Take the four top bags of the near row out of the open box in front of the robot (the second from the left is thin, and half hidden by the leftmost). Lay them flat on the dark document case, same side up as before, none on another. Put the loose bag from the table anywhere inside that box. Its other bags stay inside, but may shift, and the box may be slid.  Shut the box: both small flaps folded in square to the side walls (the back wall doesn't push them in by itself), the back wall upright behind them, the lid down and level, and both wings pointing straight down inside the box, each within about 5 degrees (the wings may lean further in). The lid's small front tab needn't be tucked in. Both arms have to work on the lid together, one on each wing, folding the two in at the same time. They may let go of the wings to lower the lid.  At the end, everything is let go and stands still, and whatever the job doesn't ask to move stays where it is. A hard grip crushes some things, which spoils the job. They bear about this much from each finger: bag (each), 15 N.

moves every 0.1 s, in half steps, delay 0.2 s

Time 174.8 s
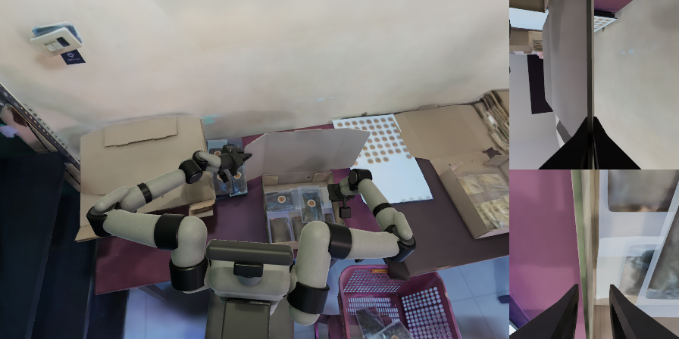C559 R589799393498598517400499494027e602711316 L499738409580534549448499585003e402698329

L496496506
L498496506
R500488500 L498496506
R502476500 L498498504
R498468500 L498498504
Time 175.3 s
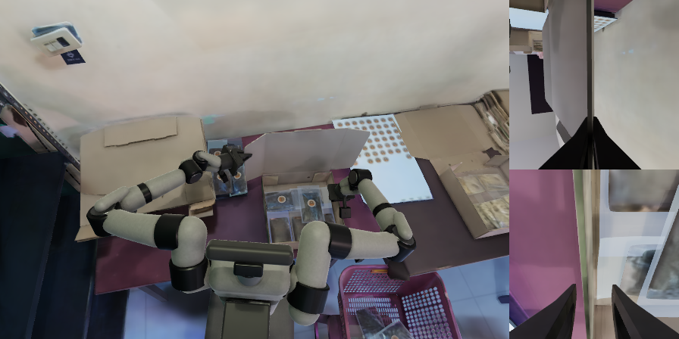C559 R589799393498598517400499494030e602711316 L499738409580534549448499585003e402698329

R502466500 L498498504
R502468500502498500500
R502470500504498500500
R502468502504500502500
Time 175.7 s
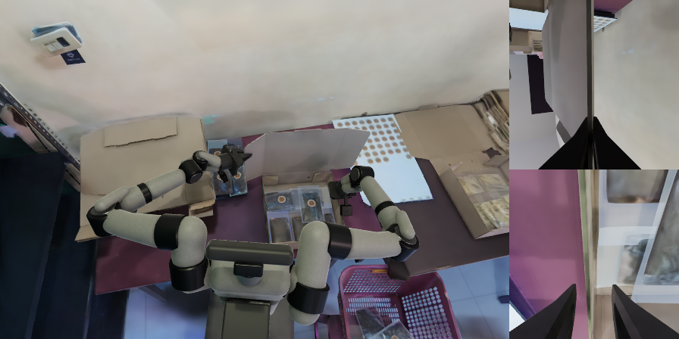C559 R589794394498598518400499494030e602708315 L499738409580534549448499585003e402698329

R500468504506500504500
R502466506506498502500
R500466506506498502500
R498470504506498504500
